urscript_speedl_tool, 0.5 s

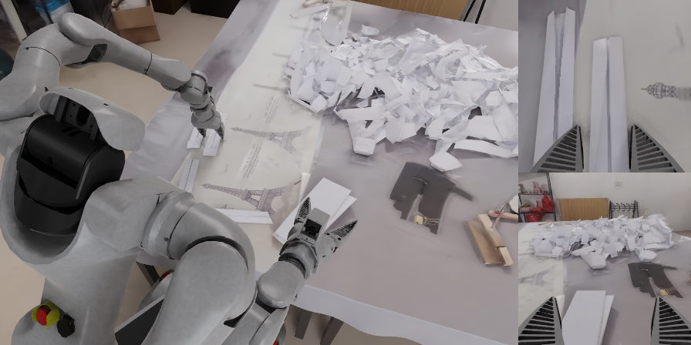R 180 751 483, 47 39 79, 86 1 -52, 118. L -178 967 982, 5 94 34, 99 0 -14, 61. Camera 985, 0 77 63, 100 0 0

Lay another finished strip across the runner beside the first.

speedl(in_tool([0.000, 0.000, 0.000, 0.00, 0.00, 0.00]), a=5) # right
rq_move(5) # right
speedl(in_tool([-0.001, 0.001, 0.000, 0.01, 0.00, 0.01]), a=5) # left
rq_move(192) # left
